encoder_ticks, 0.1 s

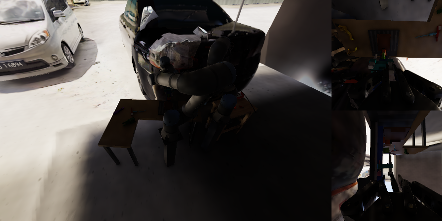R joints -50 -118 -154 74 116 -190, 350 27 777, 37 89 -26, -93 37 -3, 42. L joints -79 -68 -134 -55 81 211, 392 152 781, 25 -10 -96, 37 93 0, 16. Camera -509 482 1448, 66 -24 -71, -35 -94 0
1482,709,301,2891,3370,-119,42,1151,1269,523,1426,2974,4449,16

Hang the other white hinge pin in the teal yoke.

1482,709,301,2891,3370,-119,42,1152,1268,520,1431,2973,4450,0
